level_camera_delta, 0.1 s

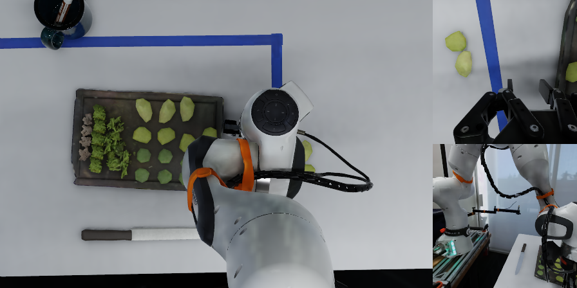R 85 1064 93, 0 100 -1, -99 0 11, 48. Camera 1117, 0 100 7, 100 0 0

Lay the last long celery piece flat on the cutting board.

R543493482501508499501
